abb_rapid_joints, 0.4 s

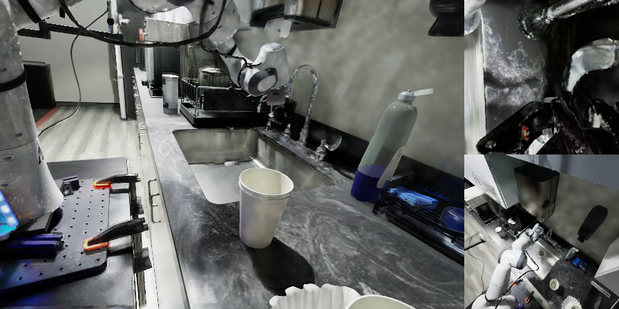R joints 22 56 -5 -76 19 165 91, 829 268 54, 51 23 -83, 86 -4 52, 21. Camera 196 -485 291, 43 81 -39, 90 -42 11
MoveAbsJ [22.3,56.0,-5.4,-75.8,19.5,164.9,91.1], vmax, fine, tool0;
g_MoveTo 21.5;

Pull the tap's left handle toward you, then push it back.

MoveAbsJ [22.6,53.1,-4.8,-80.8,19.4,168.9,89.5], vmax, fine, tool0;
g_MoveTo 43.6;
